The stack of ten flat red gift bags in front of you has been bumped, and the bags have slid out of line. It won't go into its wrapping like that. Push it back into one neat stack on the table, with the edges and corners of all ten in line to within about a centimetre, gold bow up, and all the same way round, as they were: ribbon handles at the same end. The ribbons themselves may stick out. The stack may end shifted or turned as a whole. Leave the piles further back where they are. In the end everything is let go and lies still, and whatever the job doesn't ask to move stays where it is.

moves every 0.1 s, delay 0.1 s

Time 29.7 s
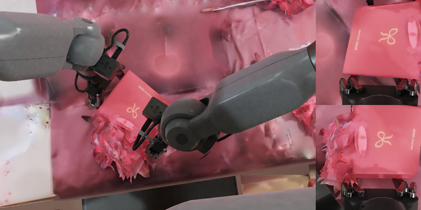C576 R502770296482598508552502586080e586642311 L475769323518598490448501414081e425623297

R500501508 L502503492e491509497
R500500508e491490504 L502503491
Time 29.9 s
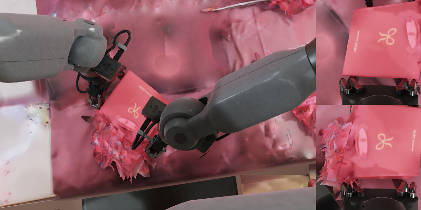C576 R502770296483598508551502586080e585641311 L476769322517598491448501414081e424623297

R500500508e490489504 L503503491
R501499509 L502503491
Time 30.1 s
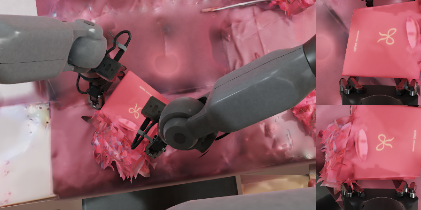C576 R502770296483598508552502586080e584640312 L476769322517598491449501414081e423624297

R501500508 L502503492
R501500508 L501502492e495506499
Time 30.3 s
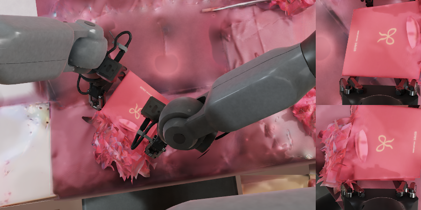C576 R502770296483598508551502586080e583639312 L476769322517598491449501414081e422624297

R501499508 L501502492e495506498
R500499508 L501503492
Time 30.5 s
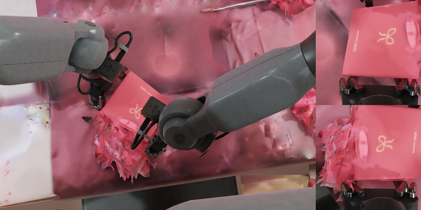C576 R502770296483598508551502586080e583639312 L476769322517598491449501414081e422625296

R500500507 L501503492
R500500506 L500503493
